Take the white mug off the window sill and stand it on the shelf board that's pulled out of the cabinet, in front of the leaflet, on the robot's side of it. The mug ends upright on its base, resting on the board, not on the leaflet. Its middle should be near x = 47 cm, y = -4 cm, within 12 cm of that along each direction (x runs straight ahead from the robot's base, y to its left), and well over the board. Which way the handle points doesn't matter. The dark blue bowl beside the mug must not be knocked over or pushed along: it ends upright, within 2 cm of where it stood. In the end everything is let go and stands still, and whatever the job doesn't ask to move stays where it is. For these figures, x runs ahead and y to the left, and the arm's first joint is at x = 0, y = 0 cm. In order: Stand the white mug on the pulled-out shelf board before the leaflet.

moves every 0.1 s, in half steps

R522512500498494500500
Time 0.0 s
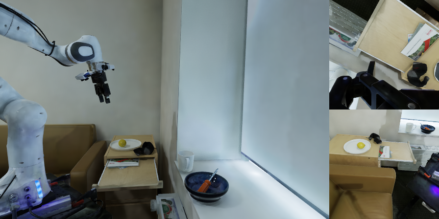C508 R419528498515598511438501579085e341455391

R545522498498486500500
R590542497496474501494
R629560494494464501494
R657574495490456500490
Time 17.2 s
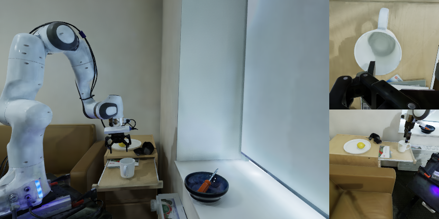C508 R432604510505600500401505486084e384453448

done
